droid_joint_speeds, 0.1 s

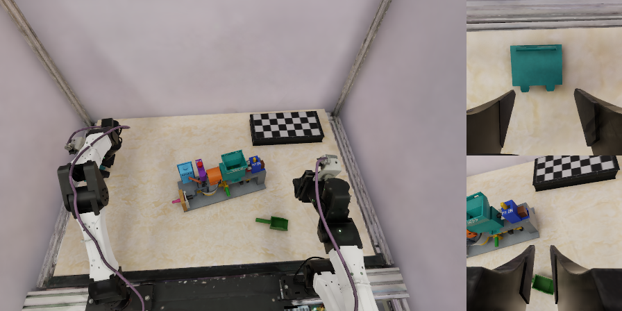R joints -2 36 33 -16 -9 12, 275 -281 223, 93 13 -34, 4 -97 -26, 25. L joints 7 136 113 -56 -43 -78, 485 452 51, 6 69 -72, 100 -3 5, 90. Camera -131 -43 983, 56 -3 -83, -6 -100 0

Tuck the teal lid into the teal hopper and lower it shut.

[0.00, 0.00, -0.01, 0.01, 0.01, 0.01, 0.73, 0.00, 0.02, 0.03, -0.03, 0.00, -0.02, 0.00]
